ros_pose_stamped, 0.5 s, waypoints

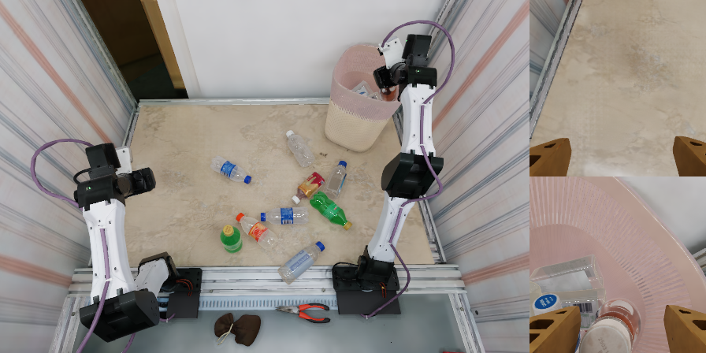R 586 -400 320, 81 -9 -58, 19 -89 41, 51. L 231 377 238, 54 17 -83, 30 -95 0, 63. Camera -166 0 962, 49 0 -87, -1 -100 -1
right_pose: {position: {x: 0.5856, y: -0.3997, z: 0.3197}, orientation: {x: 0.870, y: 0.184, z: 0.434, w: 0.144}}
right_gripper: {position: 0.0512}
left_pose: {position: {x: 0.2305, y: 0.3772, z: 0.2375}, orientation: {x: -0.945, y: -0.144, z: -0.290, w: 0.045}}
left_gripper: {position: 0.0630}

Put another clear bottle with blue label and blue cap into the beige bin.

right_pose: {position: {x: 0.5355, y: -0.3597, z: 0.3716}, orientation: {x: 0.893, y: 0.051, z: 0.440, w: 0.086}}
right_gripper: {position: 0.0928}
left_pose: {position: {x: 0.2304, y: 0.3771, z: 0.2374}, orientation: {x: -0.945, y: -0.144, z: -0.290, w: 0.045}}
left_gripper: {position: 0.0642}
